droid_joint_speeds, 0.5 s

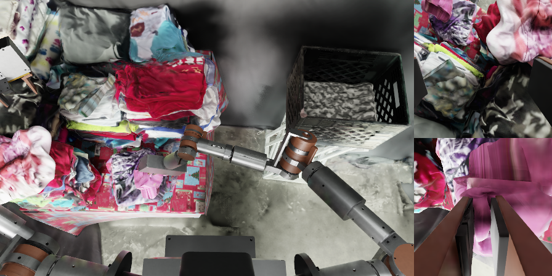R joints -23 110 22 -50 60 65 74, 338 223 186, 4 51 -86, 2 -86 -51, 10. L joints -61 41 51 -68 -136 113 128, 451 533 551, -22 -13 -97, -50 87 0, 71. Camera 54 13 1268, 36 1 -93, 1 -100 0

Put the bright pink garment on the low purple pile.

[0.01, -0.07, 0.00, -0.11, 0.02, 0.05, 0.05, 1.00, 0.00, 0.00, 0.00, 0.00, 0.00, 0.00, 0.00, 0.00]
